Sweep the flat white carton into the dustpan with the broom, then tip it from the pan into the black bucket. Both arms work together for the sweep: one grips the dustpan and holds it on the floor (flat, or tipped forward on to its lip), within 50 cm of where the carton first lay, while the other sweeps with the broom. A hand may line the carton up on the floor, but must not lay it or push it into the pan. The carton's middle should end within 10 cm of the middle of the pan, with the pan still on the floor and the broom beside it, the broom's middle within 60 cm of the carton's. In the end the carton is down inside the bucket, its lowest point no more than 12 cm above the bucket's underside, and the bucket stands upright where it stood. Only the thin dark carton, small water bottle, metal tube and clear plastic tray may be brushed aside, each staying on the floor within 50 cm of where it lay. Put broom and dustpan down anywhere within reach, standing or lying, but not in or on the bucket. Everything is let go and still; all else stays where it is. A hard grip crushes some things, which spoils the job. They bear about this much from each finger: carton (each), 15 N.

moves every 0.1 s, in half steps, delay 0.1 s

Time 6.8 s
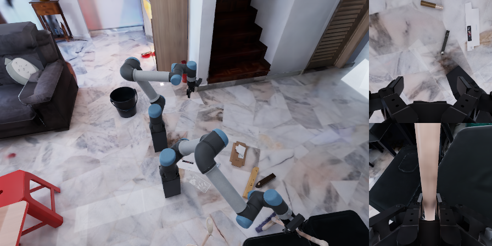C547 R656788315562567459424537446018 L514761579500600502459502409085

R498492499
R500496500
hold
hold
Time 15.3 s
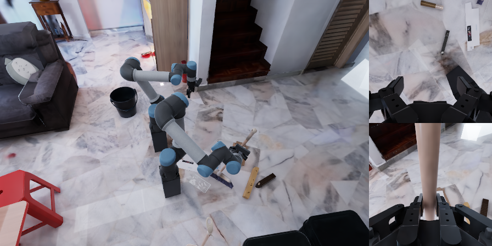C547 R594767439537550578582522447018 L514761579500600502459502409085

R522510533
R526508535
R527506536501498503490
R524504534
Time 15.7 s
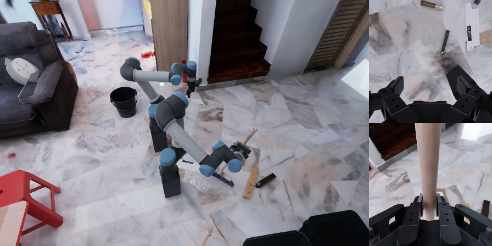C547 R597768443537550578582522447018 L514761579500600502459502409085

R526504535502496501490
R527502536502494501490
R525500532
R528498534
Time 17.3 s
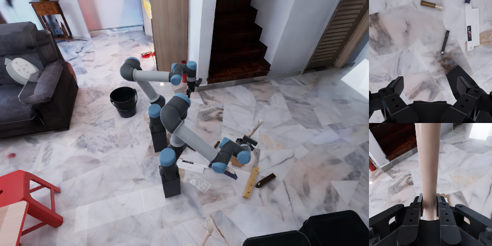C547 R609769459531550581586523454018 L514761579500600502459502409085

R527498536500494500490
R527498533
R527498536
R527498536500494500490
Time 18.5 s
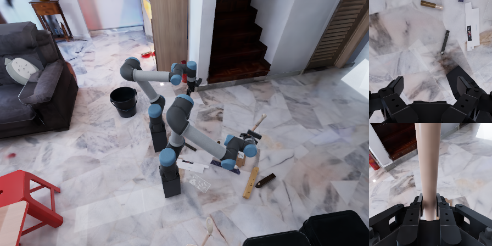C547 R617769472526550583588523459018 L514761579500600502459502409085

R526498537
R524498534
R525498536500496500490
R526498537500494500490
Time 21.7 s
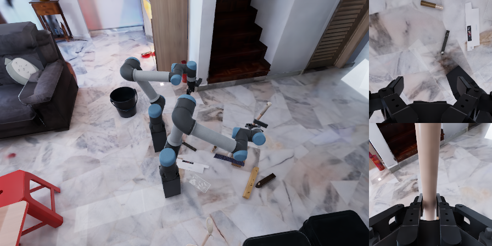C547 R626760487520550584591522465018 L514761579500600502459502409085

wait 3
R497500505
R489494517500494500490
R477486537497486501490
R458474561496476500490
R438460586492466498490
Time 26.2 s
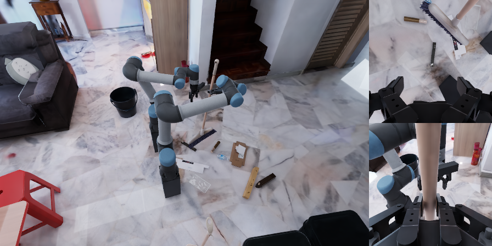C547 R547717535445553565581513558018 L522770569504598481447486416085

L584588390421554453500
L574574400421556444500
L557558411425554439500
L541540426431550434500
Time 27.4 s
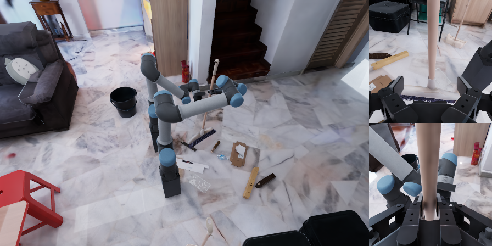C547 R547717535445553565581513558018 L537784545523552418406490467085

hold
hold
hold
hold
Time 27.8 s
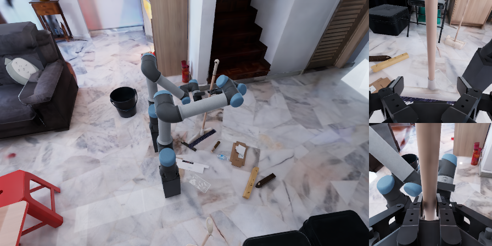C547 R547717535445553565581513558018 L537785545523551417406491468085

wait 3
L509512475499510502500
L523538420496536500500
L534566366491560499500
L534574349489566498500
L526560378492554498500
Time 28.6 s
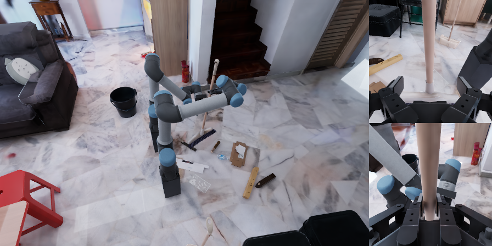C547 R547717535445553565581513558018 L539789538513550414403490479085

L516540416494536499500
L509520451497520498500
L506508475498510499500
L503502488
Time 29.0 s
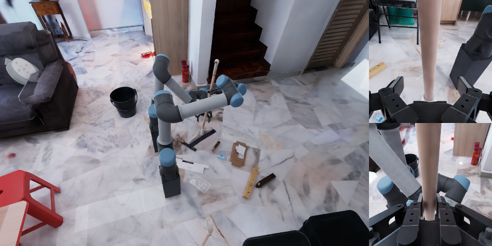C547 R547717535445553565581513558018 L541795526498547412401490497085

L504500493
L502498497
hold
hold
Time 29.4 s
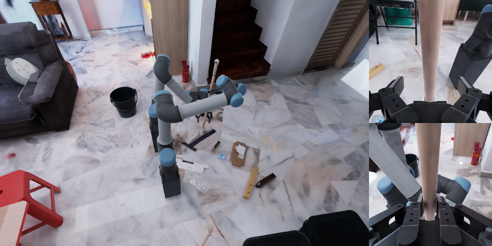C547 R547717535445553565581513558018 L541795525496547412400490499085

hold
hold
L500500500500500500460
L501500498500500500460
L501498498500500500460
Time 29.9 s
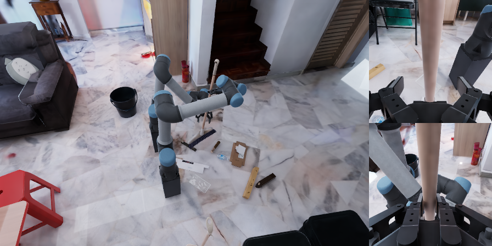C547 R547717535445553565581513558018 L541795525496547412400490499085

L501496498
L500494500500500500460
L500492500500500500460
L500492500500500500460
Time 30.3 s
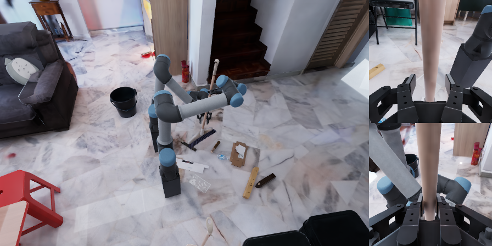C547 R547717535445553565581513558018 L541795525496547412400490499048

L500494500498500499460
L500494500498500499460
L500496500498500499468
L500496500500500500482
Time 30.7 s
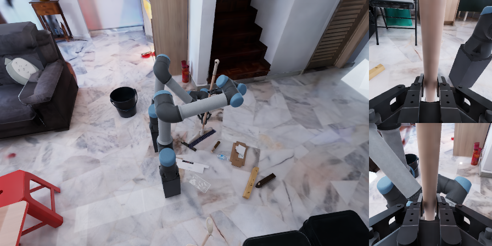C547 R547717535445553565581513558018 L541794525496547412401490499018

L500498500500500500482
R501498498500500500540 L500498500500500500482
R501496498500500500540
R501496498500500500540
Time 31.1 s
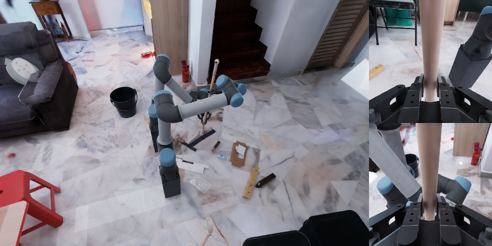C547 R547717535445553565581513558018 L541794525496547412401490499018

R501496498500500500540
R500498500500500500540
R503498499500500500540
R503498499500500500529
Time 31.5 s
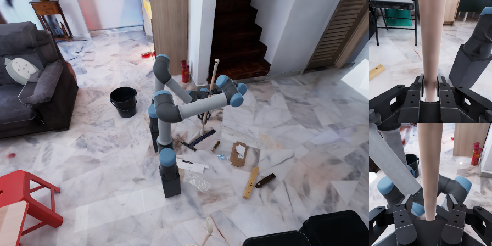C547 R547717534445553565581513558057 L541794525496547412400490499018

R503498499500500500527
R502500501500500500517
hold
hold
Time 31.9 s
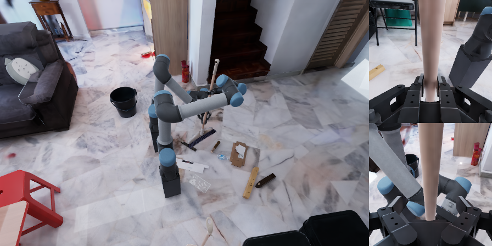C547 R547716534445553565581513558085 L541794525496547412400490499018

hold
R505504496
R514510485500498496500
R529518464499496490500
R549530439499492483500
R570542409497486475500
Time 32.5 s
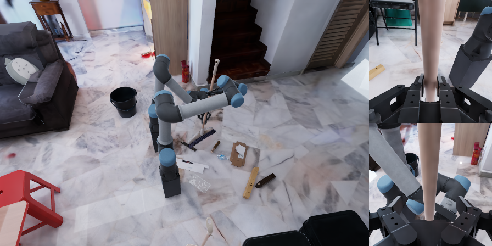C547 R549717533446554565580511558085 L541794525496547412400490499018

R590554377496482469500
R606564344493476465500
R617572311491472461500
R623578278489466458500
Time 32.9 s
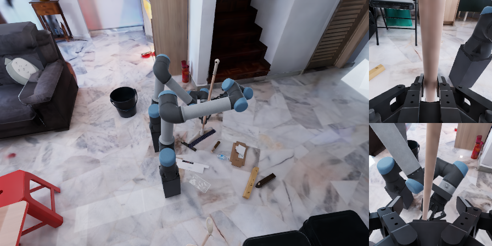C547 R558723519448561560577503564085 L541794525496547412400490499018

R595562319491472469500
R595564293489468468500
R591566265488464469500
R570552306489472477500
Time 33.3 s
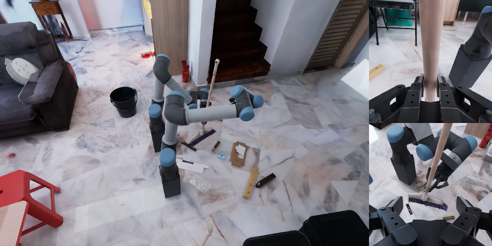C547 R571732496451571551568495573085 L541794525496547412400490499018

R571556267487466475500
R566558233486460477500
R551546280489466484500
R544548238488460485500
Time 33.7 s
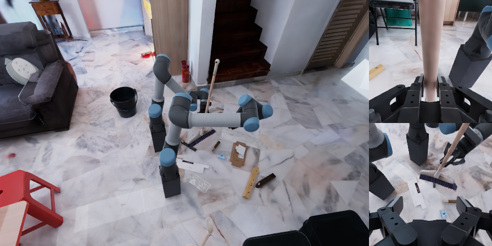C547 R581739468452578540556492582085 L541794525496547412400490499018

R532548205486456489500
R520538258489464491500
R508538221487458494500
R501526294492470498500
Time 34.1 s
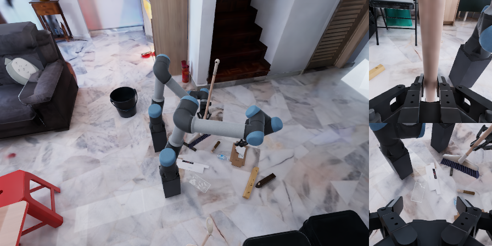C547 R585744437451583528542494591085 L541794525496547412400490499018

R487526250490462501500
R470524214491458506500
R470518263492464505500
R452514228494460510500
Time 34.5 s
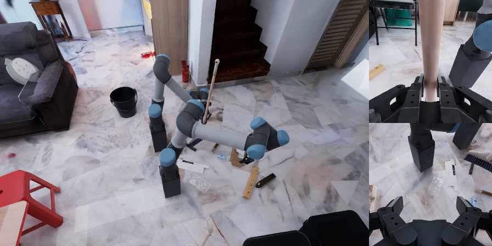C547 R584748407448584517527498596085 L541794525496547412400490499018

R460508302495472509500
R441506268496468514500
R421502244497464520500
R432500291499470516500
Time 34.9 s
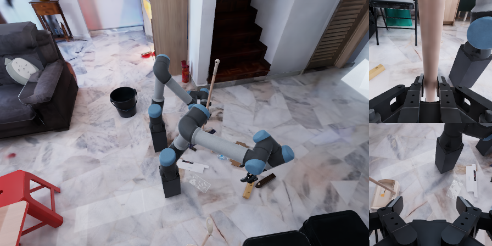C547 R579749379443582507513501599085 L541794525496547412400490499018

R412496269501468522500
R396492264502468523500
R415494314502474520500
R401490307505474522500
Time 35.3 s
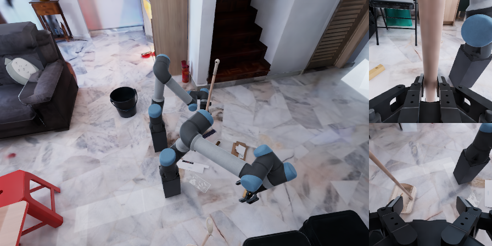C547 R569749351436577499500501600085 L541794525496547412400490499018

R392486309506474525500
R385484309508476526500
R382482319509476527500
R391482341508480526500
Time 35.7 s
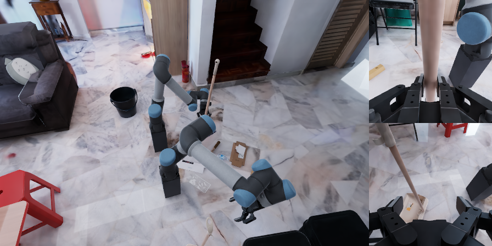C547 R557748328429570493489499599085 L541794525496547412400490499018

R407484372508484521500
R430488408507488516500
R454492441504494509500
R473496467501496506500
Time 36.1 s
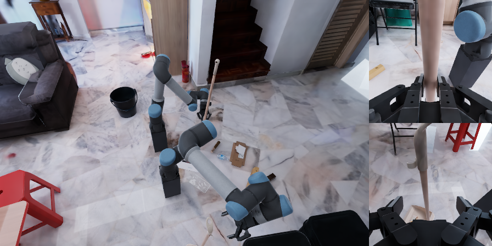C547 R545746312424564490482494598085 L541794525496547412400490499018

R487498483
R494498491
R496500495
hold
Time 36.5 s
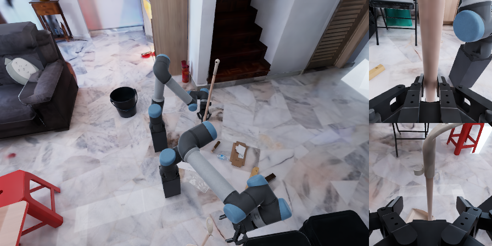C547 R543745309423563489481494598085 L541794525496547412400490499018

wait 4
R478518498502512501500
R433554491502540501500
R387586489501568503500
R374592491500576504500
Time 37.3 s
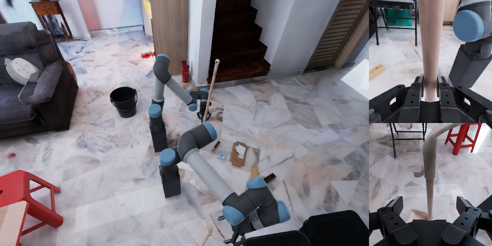C547 R542746308422563491483493598085 L541794525496547412400490499018

R398574494500562504500
R433548498500542504500
R464526501501524503500
R483514501502512501500
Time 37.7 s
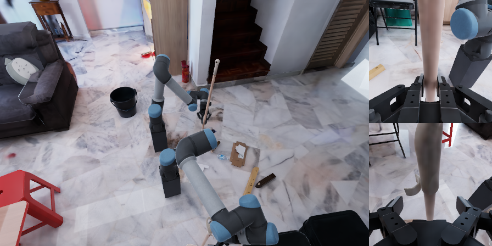C547 R527757307422561514512494599085 L541794525496547412400490499018

R492506502500506500500
R497504501
hold
hold
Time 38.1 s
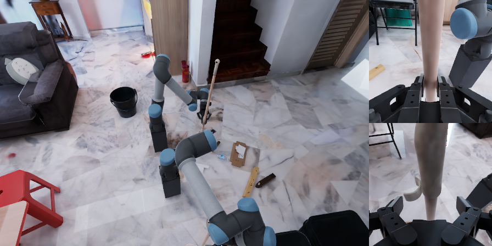C547 R526758307423561517516493598085 L541794525496547412400490499018

hold
hold
R503498502500500500460
R506498501500500500460
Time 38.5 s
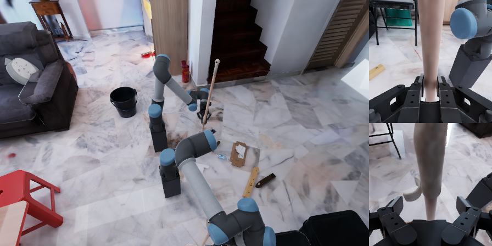C547 R526758307423561517517494598085 L541794525496547412400490499018

R506498501500500500460
R506496501
R506492501500498500460
R504490500500498500460
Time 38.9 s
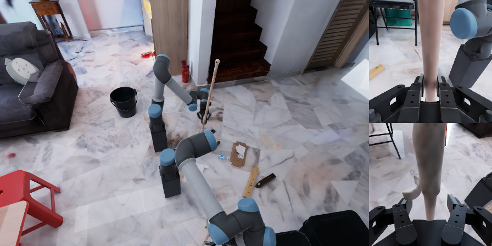C547 R526758307423561517517493598050 L541794525496547412400490499018

R504490500500498500460
R503490499500500500460
R503492499498500499469
R503492499498500499483
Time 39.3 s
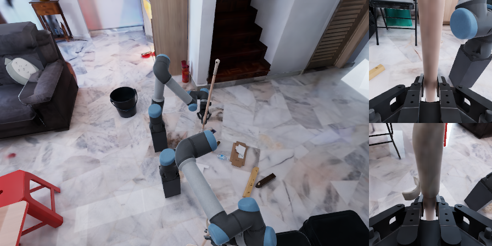C547 R526758307423561517517493598017 L541794525496547412400490499018

R503494499497500501484
R503494499497498501484
R503494499
R501494498
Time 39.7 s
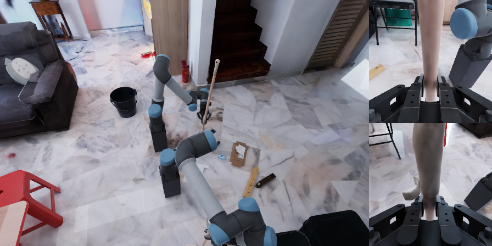C547 R526758307423561517517494598016 L541794525496547412400490499018

R500494500
R500496500
hold
hold
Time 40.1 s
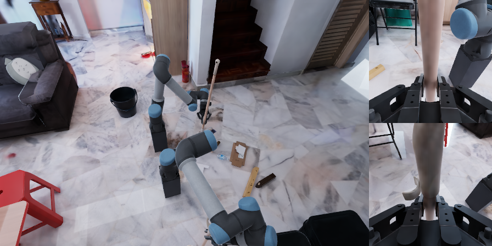C547 R527757307422561516516494599016 L541794525496547412400490499018

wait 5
R497500505501504498490
R490494520500516496490
R481484542498530492490
R473472570496550488490
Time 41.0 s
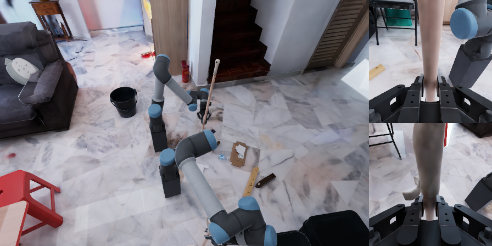C547 R526757308423561518518494598016 L541794525496547412400490499018

R468456598493572484490
R468440624493592484490
R475422644493610484490
R487404659497624486490
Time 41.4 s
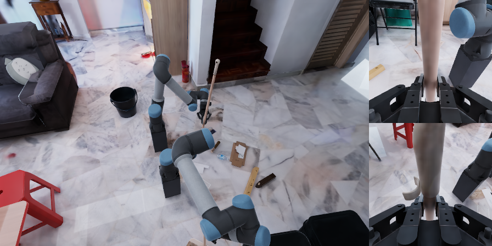C547 R523753319434566535542494590016 L541794525496547412400490499018

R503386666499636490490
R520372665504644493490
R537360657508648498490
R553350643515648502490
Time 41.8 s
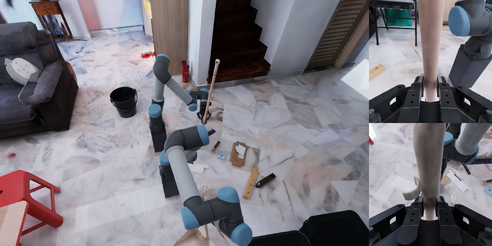C547 R522740339465569563583492556016 L541794525496547412400490499018

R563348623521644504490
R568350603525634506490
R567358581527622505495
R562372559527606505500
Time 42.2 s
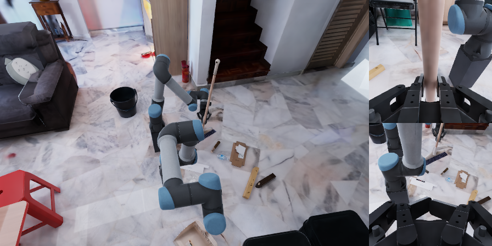C547 R529723355507564577600491499000 L541794525496547412400490499018

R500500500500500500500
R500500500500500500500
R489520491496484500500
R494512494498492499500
